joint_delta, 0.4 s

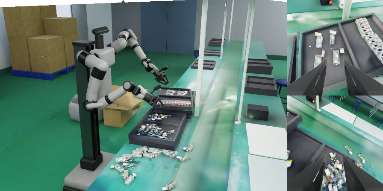R joints 18 18 -14 -149 -27 61 -30, 483 -115 222, 82 26 -51, 44 -86 26, 41. L joints -37 104 -71 -119 77 -9 3, 365 401 212, 76 -6 -65, -9 -100 -1, 39. Camera 920 -1652 875, -32 88 -34, 94 35 0

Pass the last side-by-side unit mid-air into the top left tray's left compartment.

done
